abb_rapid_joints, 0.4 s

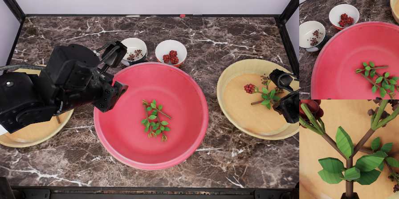R joints -1 73 48 -45 -11 -31, 272 -385 92, 33 18 -93, 48 -88 1, 6. L joints -53 82 73 -34 -11 -10, 274 92 229, 56 -45 -69, -62 -78 1, 47. Camera -2 2 706, 44 1 -90, 1 -100 -1
T_ROB_R: MoveAbsJ [-1.4,73.0,47.7,-45.2,-11.0,-31.4], vmax, fine, tool0;
T_ROB_R: g_MoveTo 5.9;
T_ROB_L: MoveAbsJ [-53.0,82.3,72.8,-34.0,-10.9,-9.9], vmax, fine, tool0;
T_ROB_L: g_MoveTo 46.7;

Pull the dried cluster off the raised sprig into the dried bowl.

T_ROB_R: MoveAbsJ [1.9,79.2,55.3,-52.7,-31.1,-60.6], vmax, fine, tool0;
T_ROB_R: g_MoveTo 0.0;
T_ROB_L: g_MoveTo 47.7;
